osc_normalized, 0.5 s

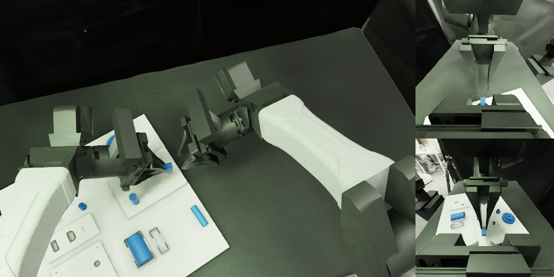R 403 -37 108, 0 88 -47, 100 0 0, 27. L 403 17 104, 0 -88 -48, -100 0 0, 9. Camera 140 -7 754, 41 -12 -90, -29 -96 0

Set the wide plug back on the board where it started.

[-0.009, 0.065, -0.020, -0.004, 0.005, -0.002, 0.28, -0.002, -0.005, -0.004, -0.006, -0.002, -0.003, 0.99]
